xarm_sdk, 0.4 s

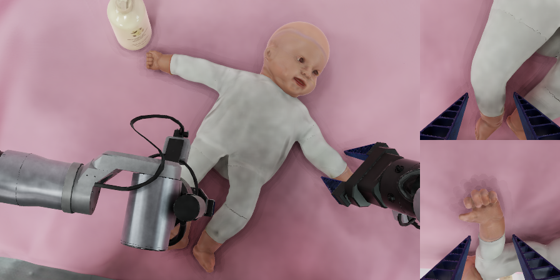R 353 -215 34, 17 41 -90, -85 52 8, 68. L 228 66 38, 11 -8 -99, 5 -100 8, 73. Camera 191 2 1034, 16 3 -99, 20 -98 0
right.set_servo_cartesian([352.9, -215.0, 34.1, 175.2, 25.8, -123.8])
right.set_gripper_position(560)
left.set_servo_cartesian([227.8, 65.6, 37.8, 175.2, -6.1, 3.4])
left.set_gripper_position(598)

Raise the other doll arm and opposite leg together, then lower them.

right.set_servo_cartesian([353.2, -214.3, 30.1, 175.2, 25.8, -123.8])
right.set_gripper_position(235)
left.set_servo_cartesian([228.1, 65.3, 33.5, 175.2, -6.1, 3.5])
left.set_gripper_position(244)
